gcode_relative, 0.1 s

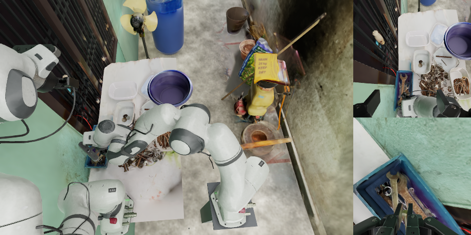R 289 407 112, 5 46 -89, 66 65 37, 13. L 344 350 616, 45 -1 -89, -4 -100 -1, 88. Camera -141 -42 1197, 49 -2 -87, -7 -100 -2

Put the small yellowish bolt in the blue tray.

T1 G91 G1 X1.3 Y6.6 Z-11.3 A0.0 B0.0 C0.0 S0.1
